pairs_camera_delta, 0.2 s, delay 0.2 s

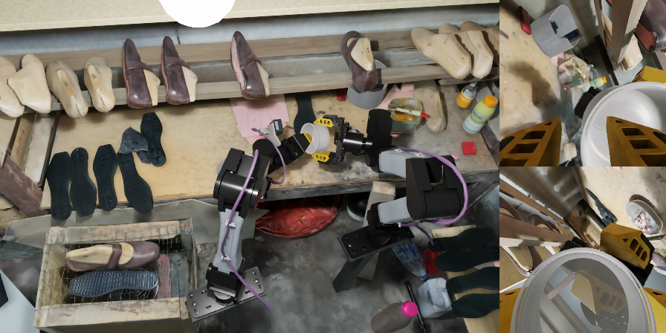R 193 -84 1147, -94 -15 31, -6 96 29, 81. L 165 -80 1177, 79 -51 35, 26 -24 -93, 32. Camera 1104, 0 -52 -86

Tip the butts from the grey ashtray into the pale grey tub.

R: position x=+0 y=+1 z=+1 rotation rx=-0.4 ry=+0.4 rz=+0.3 grip=-3 | L: position x=+0 y=+0 z=+0 rotation rx=-0.1 ry=+0.0 rz=+0.0 grip=-1
